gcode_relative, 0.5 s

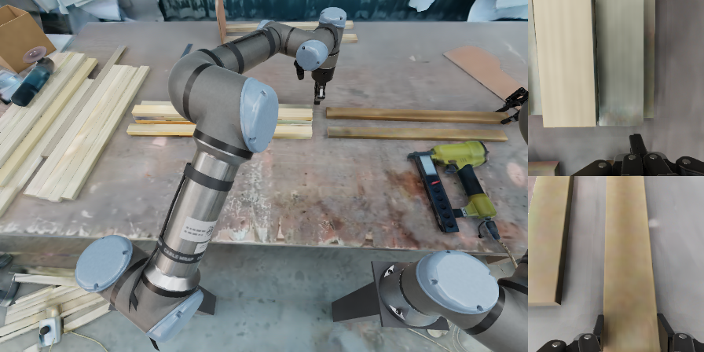R 643 -850 18, 1 52 -86, 100 -2 0, 49. L 663 -144 61, 0 0 -100, 100 0 0, 1. Camera -109 -1 757, 52 5 -85, 5 -100 -3

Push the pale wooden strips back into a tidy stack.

T1 G91 G1 X-9.3 Y15.2 Z77.4 A0.1 B-0.1 C0.1 S87.6
T2 G91 G1 X-13.8 Y25.6 Z72.1 A0.1 B0.3 C0.0 S62.3
